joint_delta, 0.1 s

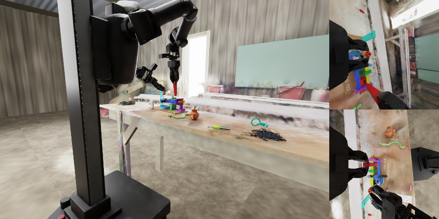R joints 55 -157 -48 -92 -12 -23 59, 471 -84 233, 8 -1 -100, 16 99 0, 18. L joints 173 175 162 -132 21 76 22, 510 59 163, 81 -20 -55, -26 -96 -4, 25. Camera -577 -840 258, 76 62 -18, 63 -77 0

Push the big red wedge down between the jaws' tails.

R500500500500500500500485 L519509487514534455553485
